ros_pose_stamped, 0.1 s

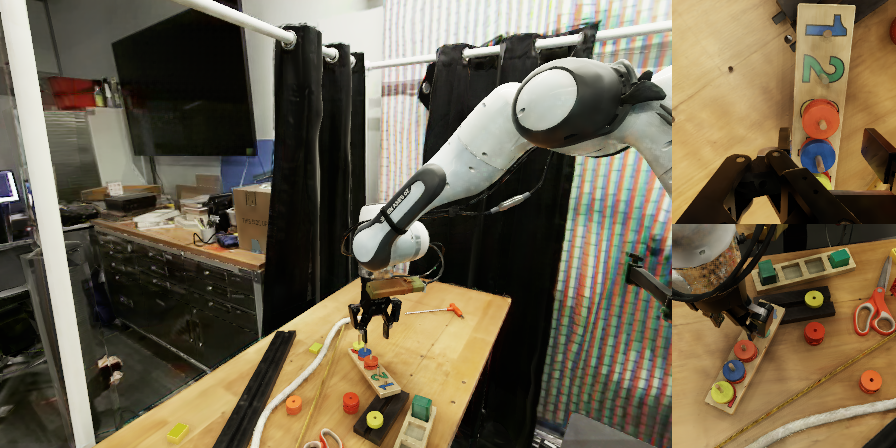R 612 -101 107, -7 8 -99, 41 91 4, 52. Camera 138 476 597, 70 -67 -24, -69 -72 -3
pose: {position: {x: 0.6117, y: -0.1010, z: 0.1070}, orientation: {x: -0.208, y: -0.977, z: -0.031, w: 0.041}}
gripper: {position: 0.0524}

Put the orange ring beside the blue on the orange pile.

pose: {position: {x: 0.6167, y: -0.0998, z: 0.1029}, orientation: {x: -0.204, y: -0.977, z: -0.044, w: 0.045}}
gripper: {position: 0.0528}
